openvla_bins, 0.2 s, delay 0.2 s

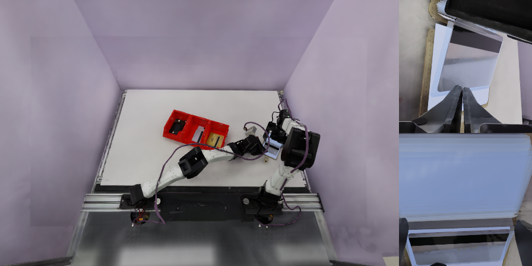R 442 55 1065, 21 31 93, 88 36 -32, 86. L 385 100 1050, 82 -12 55, 51 -28 -81, 0. Camera 969, 0 -52 -86

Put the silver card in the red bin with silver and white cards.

126 129 127 128 128 128 248 128 128 128 128 128 128 0
